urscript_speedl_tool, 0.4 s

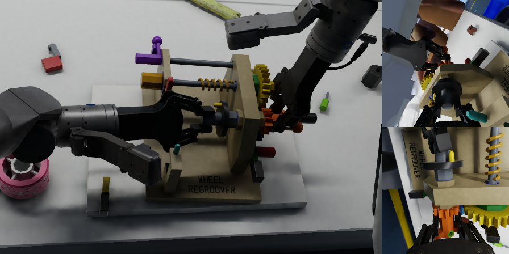R 256 624 478, -15 98 -17, -4 16 99, 27. L 145 632 464, 97 7 24, 6 87 -49, 21. Camera 750, 16 81 57, 98 -19 0

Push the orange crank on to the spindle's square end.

speedl(in_tool([-0.007, 0.003, -0.006, -0.01, -0.01, 0.01]), a=5) # right
rq_move(138) # right
speedl(in_tool([-0.001, 0.000, -0.004, 0.00, 0.00, 0.00]), a=5) # left
rq_move(126) # left
